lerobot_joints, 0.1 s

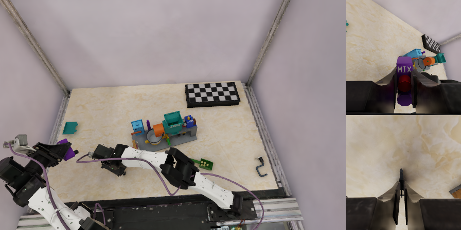R joints 68 144 124 -48 4 6, 212 196 20, 19 32 -93, 87 -48 1, 9. L joints 53 43 38 -19 66 -20, 241 358 267, 95 -25 -18, -7 -75 66, 24. Camera -131 -43 983, 56 -3 -83, -6 -100 0
{"right_j1.pos": 67.8, "right_j2.pos": 144.3, "right_j3.pos": 124.0, "right_j4.pos": -47.7, "right_j5.pos": 4.2, "right_j6.pos": 5.5, "right_grip.pos": 10, "left_j1.pos": 53.4, "left_j2.pos": 42.9, "left_j3.pos": 38.3, "left_j4.pos": -19.4, "left_j5.pos": 66.3, "left_j6.pos": -19.8, "left_grip.pos": 27}

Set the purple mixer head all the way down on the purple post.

{"right_j1.pos": 67.8, "right_j2.pos": 144.4, "right_j3.pos": 124.7, "right_j4.pos": -49.5, "right_j5.pos": 4.2, "right_j6.pos": 5.6, "right_grip.pos": 0, "left_j1.pos": 53.4, "left_j2.pos": 42.9, "left_j3.pos": 38.3, "left_j4.pos": -19.4, "left_j5.pos": 66.3, "left_j6.pos": -19.8, "left_grip.pos": 0}
